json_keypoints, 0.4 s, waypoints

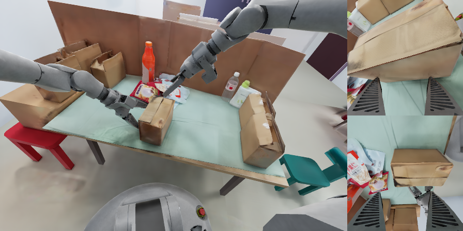R 587 -136 247, 27 50 -82, -88 48 0, 118. L 582 -22 55, 8 -69 -72, -79 40 -47, 119. Base. Head -15 45. Camera 45 11 603, 68 -24 -69, -22 -97 12
{"right": {"points": [553.9, -196.5, 345.0, 647.6, -169.4, 246.5, 526.0, -103.0, 246.6]}, "left": {"points": [572.9, 60.4, 142.1, 527.3, 6.1, 22.9, 636.8, -50.1, 87.7]}, "base": [0.0, 0.0, 0.000], "head": [-0.255, 0.781]}

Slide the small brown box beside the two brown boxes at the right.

{"right": {"points": [554.2, -196.7, 345.0, 648.3, -169.8, 246.4, 525.4, -102.8, 246.7]}, "left": {"points": [562.0, 39.0, 141.2, 517.9, -16.5, 21.7, 629.8, -69.5, 87.0]}, "base": [-0.1, 0.2, 0.000]}
